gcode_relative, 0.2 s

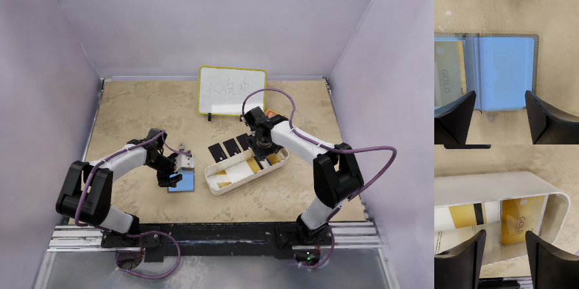R 292 -198 82, 30 -16 -94, 41 -87 28, 51. L 217 166 33, -3 -56 -83, -100 -4 6, 63. Camera -159 13 957, 49 -1 -87, -1 -100 1

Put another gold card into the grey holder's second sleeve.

T1 G91 G1 X-1.1 Y3.9 Z-3.7 A-6.9 B-2.7 C0.3 S43.0
T2 G91 G1 X0.0 Y0.0 Z0.0 A0.0 B0.0 C0.0 S63.8
